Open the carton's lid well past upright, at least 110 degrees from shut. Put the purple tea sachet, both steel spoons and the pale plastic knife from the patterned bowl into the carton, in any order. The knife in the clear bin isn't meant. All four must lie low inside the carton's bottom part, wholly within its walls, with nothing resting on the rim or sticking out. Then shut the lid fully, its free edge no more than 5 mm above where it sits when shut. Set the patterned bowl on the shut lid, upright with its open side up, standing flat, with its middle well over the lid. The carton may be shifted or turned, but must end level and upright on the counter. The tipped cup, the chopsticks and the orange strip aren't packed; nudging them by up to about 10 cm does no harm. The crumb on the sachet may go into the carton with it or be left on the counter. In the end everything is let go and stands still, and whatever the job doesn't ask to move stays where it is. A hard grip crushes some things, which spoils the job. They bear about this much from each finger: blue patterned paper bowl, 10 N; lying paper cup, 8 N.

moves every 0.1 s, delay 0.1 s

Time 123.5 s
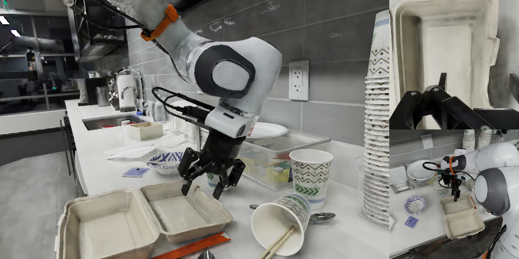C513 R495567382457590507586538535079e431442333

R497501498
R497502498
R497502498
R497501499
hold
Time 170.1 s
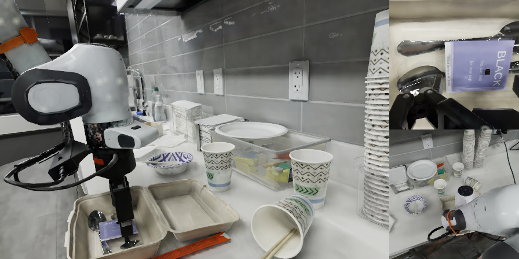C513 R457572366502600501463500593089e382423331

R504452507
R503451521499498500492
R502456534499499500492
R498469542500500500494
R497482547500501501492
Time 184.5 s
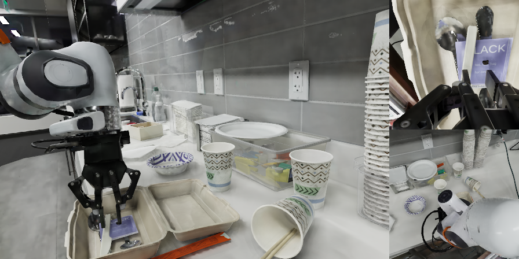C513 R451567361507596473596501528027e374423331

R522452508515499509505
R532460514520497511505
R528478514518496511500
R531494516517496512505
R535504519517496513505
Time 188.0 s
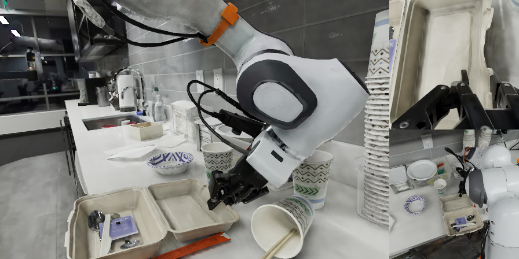C513 R504569373445574538582541540030e441453338

R502504502
R502502502
R501500502
R500499502
R500498501
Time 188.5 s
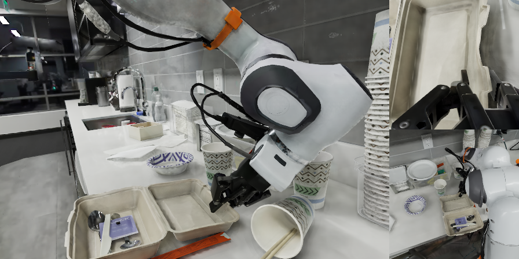C513 R504570373444574538582541540030e442454338

hold
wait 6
R498499501500500500470
R497500500500500500470
R497499500500500500473
R497499500500501500482
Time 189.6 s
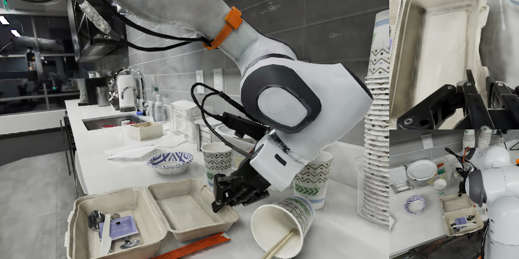C513 R504570373444574538582541540009e442454338

R497496500500501500491
R498494500500501500493
R499486501503500494493
R499478501505500488493
R498469500508500481493
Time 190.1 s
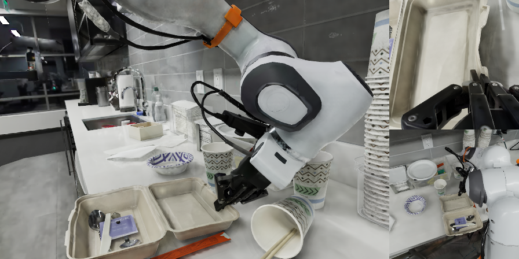C513 R505568374446574540583539540007e439451337

R495464499510500476493
R489462496511499474494
R484462495511499473494
R482465494511499472494
R481468494511499472494
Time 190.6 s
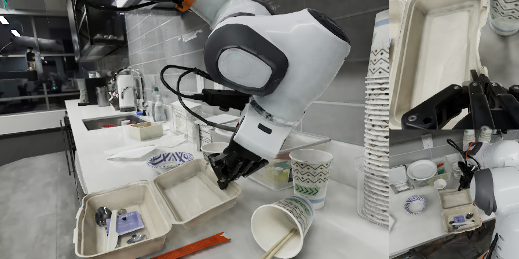C513 R507554375469581550590509542007e425438334

R483471495511499472494
R486473497510499472494
R488475497509499471494
R489476497509499471494
R488477496509499471494
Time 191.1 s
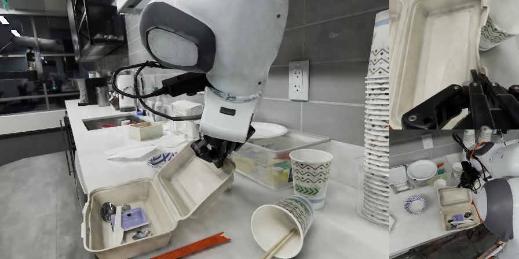C513 R506543376496578562588473540006e407428331

R487478495508499472494
R486480493508499472494
R485481493507499472494
R485483492507499472494
R484484491507500472494
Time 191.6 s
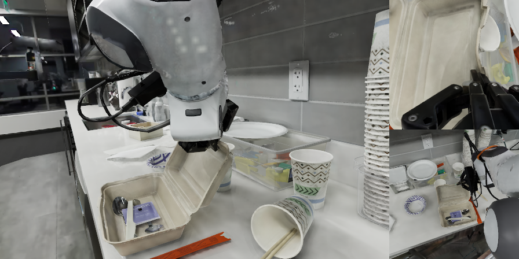C513 R505534377519566573574441533006e394424328

R483487490507500472494
R482489488506500472494
R477491485506500472494
R471492483507500472494
R466493482508500472494
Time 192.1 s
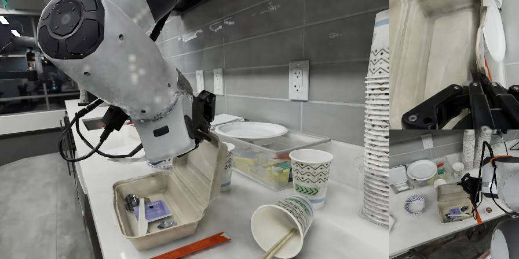C513 R500529376539547579551417524006e385423326

R463494481508500472494
R463498481508500472494
R463502481508501472494
R465506482508501473494
R468509484507502475494
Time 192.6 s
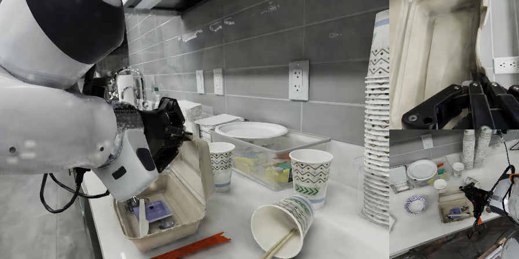C513 R489528371549521584521403512006e381423323

R475511486505502480494
R484512490502502487516
R491511494499502493516
R496509496498501496515
R496507498498501497506
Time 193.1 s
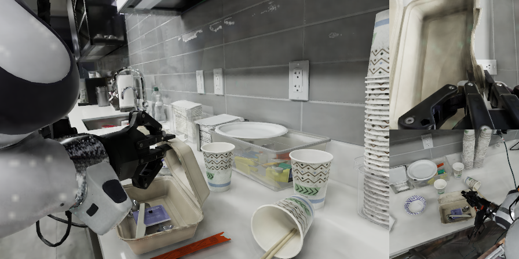C513 R484529368553508585506400506023e384423322

R496507497498501497500
R496507497498501498500
R497507497
R497505498
R498503500
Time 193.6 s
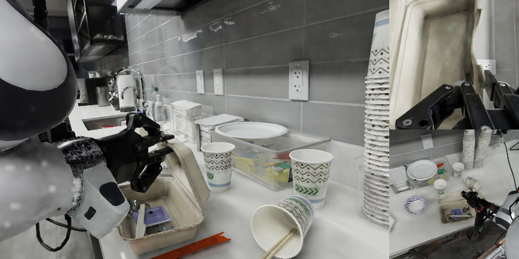C513 R483530367554508584504400507022e384423322

hold
hold
R499501501497500507512
R499503500494500515512
R500503501491499521522
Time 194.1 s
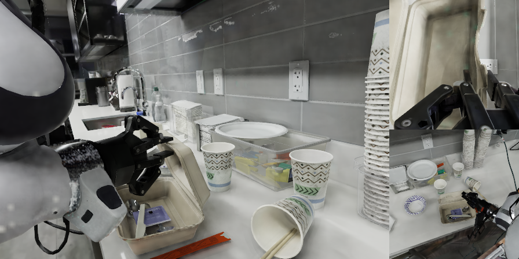C513 R483532367554512583508401509033e383423322

R502498504489499525513
R504496505489498524524
R506495505489499523516
R507497503491499519512
R507501502490499519512
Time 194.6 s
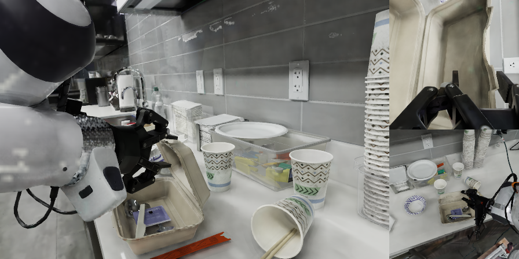C513 R483534369547534581534408519059e375423323

R507504501490500520505
R508504501490500519505
R507501501492500513500
R507499500495500508500
R505499498496501505500
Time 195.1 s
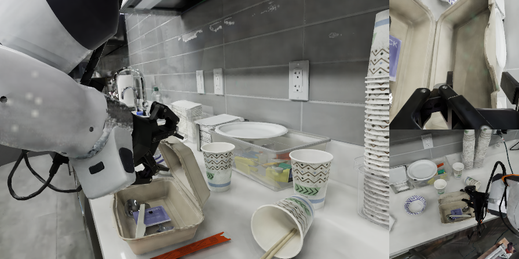C513 R484535370539546579548416525064e373423324

R505499497496501504500
R504499497496500504500
R504499498496500503500
R504498499497500503500
R503498500
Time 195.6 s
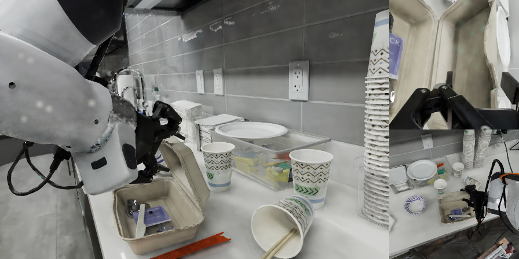C513 R485535369538550578551418527064e373423324

hold
hold
hold
hold
hold
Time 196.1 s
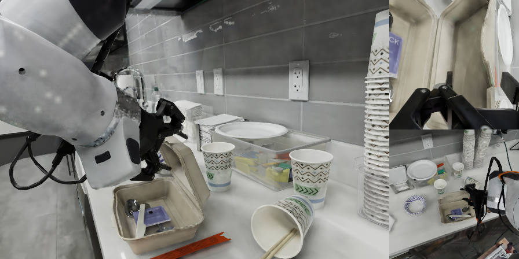C513 R486535369538551577552419528064e373423324

R500505500497500507500
R501509501494500514500
R489508498492500519500
R478505495491501521500
R469511490491501521500
R463516485492501519500
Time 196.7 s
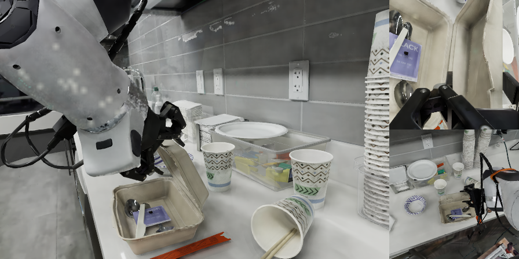C513 R481538368524565572568436536064e372423324

R470514487495502513500
R469521488497502511506
R469527489497501511506
R471533491497500511514
R474536493497500511509
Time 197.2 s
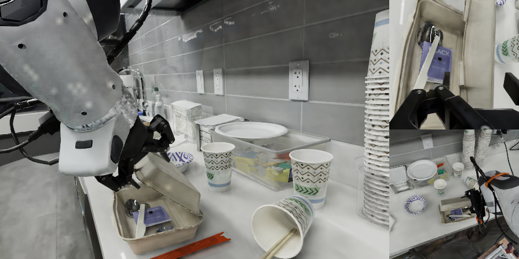C513 R471546364514573567577450539073e371423325

R480534496498500509516
R484531497498500508509
R484524495498500506507
R482518494499500505500
R479511492499500506500
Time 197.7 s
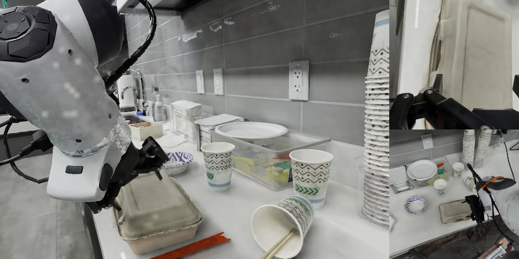C513 R466554363508576564581458540089e374423326

R477506490498500506500
R483491494494494503500
R488476500490488498500
R492466508487483495500
R494462513486481493500
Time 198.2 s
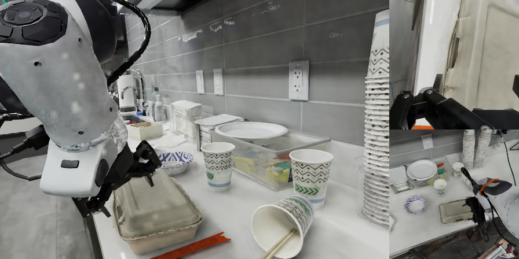C513 R463553361501583555577464552089e370423326

R493467520486481493500
R491474525485480494500
R488485534485480495493
R486494542485480496493
R487500534490485498495
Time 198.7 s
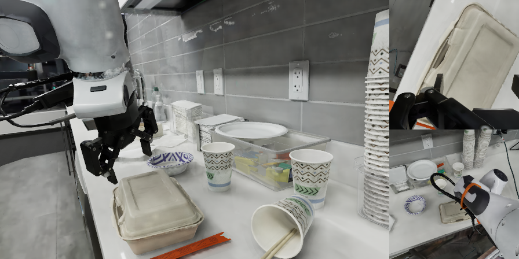C513 R462543372500593536557471577082e359425329

R489504534489485497500
R491506535488485497500e509499513
R493507530490487498500
R492508536489486498492
R493510538488485498492
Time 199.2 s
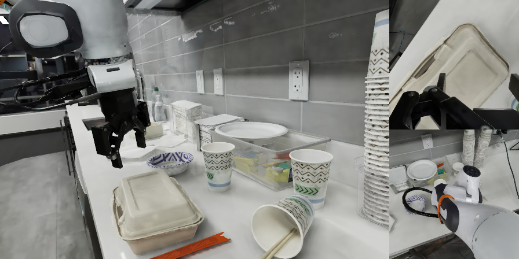C513 R459542385502598521541480589080e358425332

R494510532490487499494
R493510537489486499500
R493510539488485499500
R494510533490487499500
R494510537489486499492
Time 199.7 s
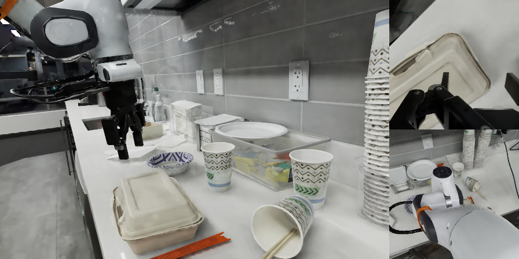C513 R456543399507600506523492597074e363425336

R495511538488485499492
R497510531490488500494
R496511535489487500500
R496511536487486500500
R497510530488488501500
